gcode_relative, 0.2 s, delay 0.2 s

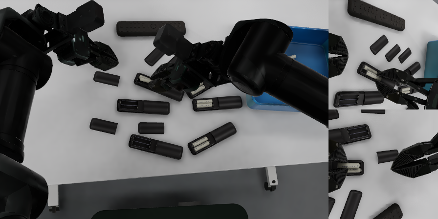R 515 105 42, 20 46 -86, 91 -41 -1, 10. L 564 207 53, 7 -66 -75, -99 -11 1, 0. Camera 161 220 872, 31 -16 -94, -6 -99 14

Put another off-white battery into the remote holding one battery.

T1 G91 G1 X-0.4 Y0.2 Z-0.1 A0.0 B0.0 C0.0 S3.4
